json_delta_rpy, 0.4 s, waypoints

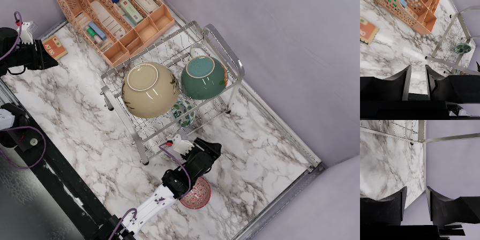R 476 -277 177, 75 34 -57, 62 -3 79, 44. L 250 324 241, 75 -5 -65, 42 -73 54, 35. Camera 222 -401 1592, 16 19 -97, 75 -66 0

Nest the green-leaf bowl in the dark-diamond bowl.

{"right": {"position": {"x": 6.8, "y": 154.8, "z": -18.1}, "rotation": {"roll": 27.5, "pitch": -11.3, "yaw": 13.1}}, "left": {"position": {"x": 0.2, "y": -0.1, "z": 0.1}, "grip": 0.42}}
